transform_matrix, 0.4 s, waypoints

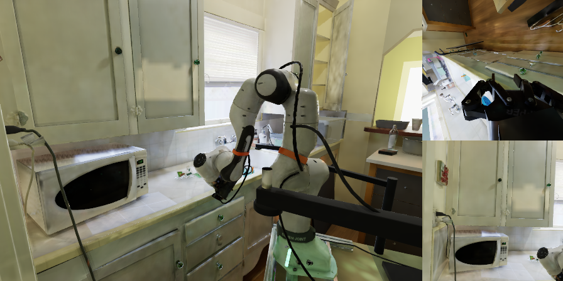R 334 -238 18, -17 -66 -73, 36 64 -67, 58. Camera 8 795 549, 37 -90 -21, -93 -38 0
matrix: -0.916 0.364 -0.166 0.334 0.377 0.645 -0.665 -0.238 -0.135 -0.672 -0.728 0.018; gripper: 0.058

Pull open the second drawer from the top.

matrix: -0.967 0.246 0.064 0.340 0.076 0.520 -0.851 -0.190 -0.242 -0.818 -0.522 -0.139
